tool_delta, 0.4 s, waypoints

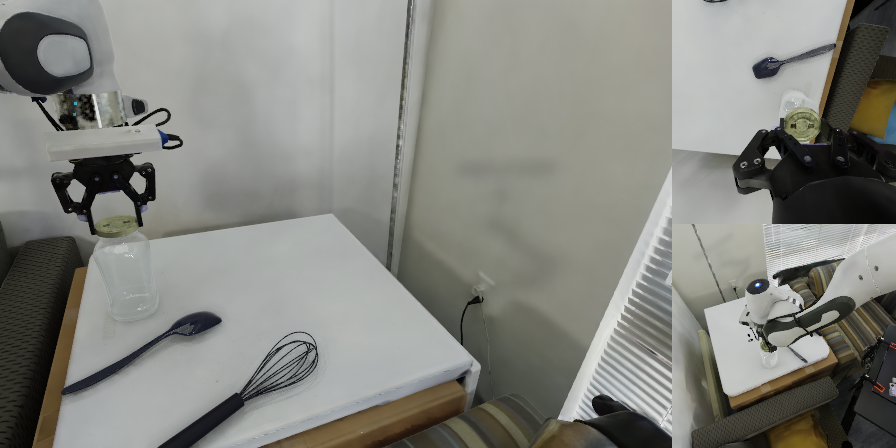R -349 317 590, 0 100 0, -86 0 -50, 65. Camera 492, 2 45 89, 100 -4 0

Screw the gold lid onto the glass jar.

R499501513500500608460
